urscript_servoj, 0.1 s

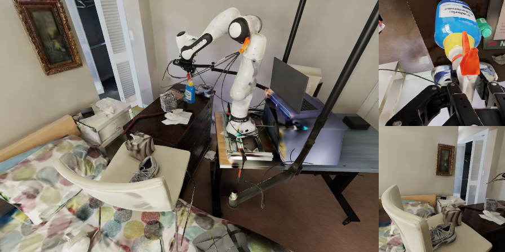R joints -31 -5 -10 -129 -24 124 101, 343 -391 308, -19 -26 -95, 79 -61 1, 24. Camera 285 1052 902, 4 -79 -62, -100 -5 0
servoj([-0.5418, -0.0914, -0.1762, -2.2462, -0.4212, 2.1595, 1.7681])
rq_move(183)

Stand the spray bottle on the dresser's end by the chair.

servoj([-0.5339, -0.1191, -0.1707, -2.2203, -0.3927, 2.0993, 1.7366])
rq_move(255)
